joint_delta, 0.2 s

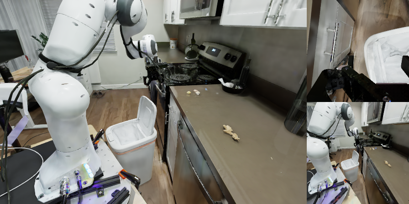R joints 8 32 22 -101 -27 121 -24, 573 257 50, -1 -23 -97, -93 36 -8, 75. Camera -24 -484 458, 54 69 -47, 79 -62 0

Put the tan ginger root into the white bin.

R445440509426525528449499
